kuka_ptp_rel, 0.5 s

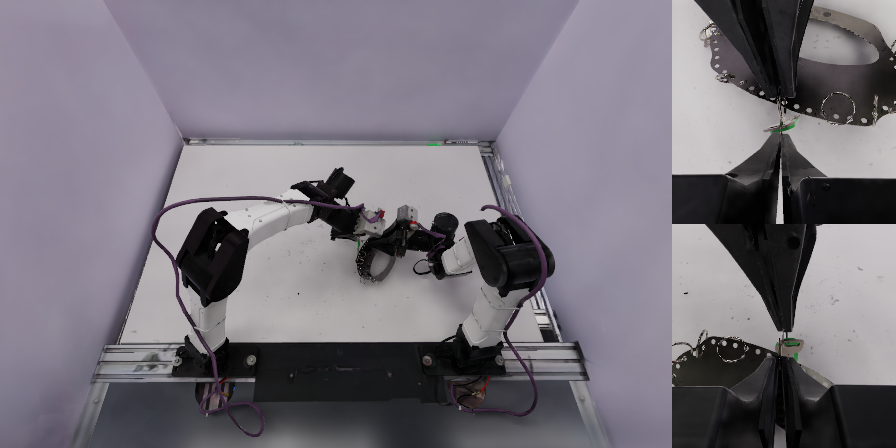R joints 9 108 27 73 -70 -7, 294 -94 89, 17 98 -5, 99 -17 -2, 2. L joints -41 114 87 -35 35 59, 304 -52 94, -8 -67 -74, -95 27 -14, 3. Camera -110 11 854, 52 -1 -86, -1 -100 0

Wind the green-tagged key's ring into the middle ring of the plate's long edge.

R: PTP_REL {A1 -0.13, A2 -0.14, A3 0.04, A4 -0.22, A5 -0.18, A6 -0.04}
R: GRIP(0.0)
L: PTP_REL {A1 0.00, A2 0.00, A3 0.00, A4 0.13, A5 -0.05, A6 0.00}
L: GRIP(0.0)
